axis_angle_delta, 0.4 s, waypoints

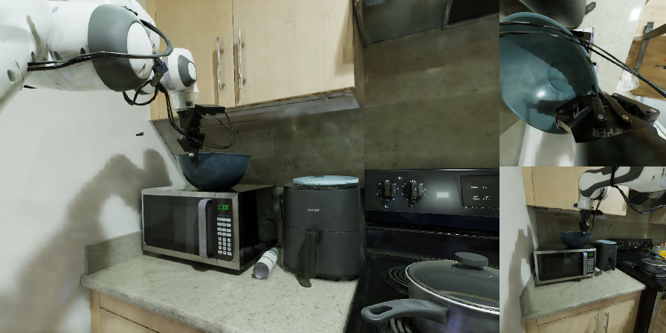R 727 206 393, 20 0 -98, -98 0 -20, 6. Camera 6 -291 366, 92 38 0, 38 -92 -3

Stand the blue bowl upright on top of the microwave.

position: 1.3 0.0 -1.1; rotation: -0.29 -0.66 -0.69 2.2; gripper: 0.0
